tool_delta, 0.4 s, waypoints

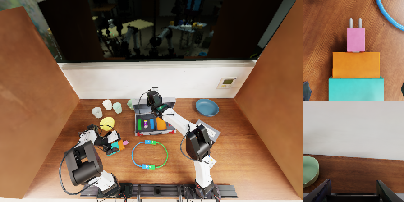R 4 621 610, -6 42 91, 100 0 7, 44. L -268 807 336, 50 84 22, 40 0 -91, 92. Camera 878, -2 74 68, 100 2 0

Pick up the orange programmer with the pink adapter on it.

R523500551501500500495 L500500500500500500499
